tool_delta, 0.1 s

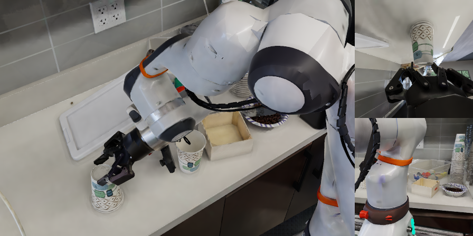R -195 892 649, -76 62 -19, 24 0 -97, 61. Camera 1021, 0 73 69, 100 0 0

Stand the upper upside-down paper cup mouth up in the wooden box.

R506500503500500500499
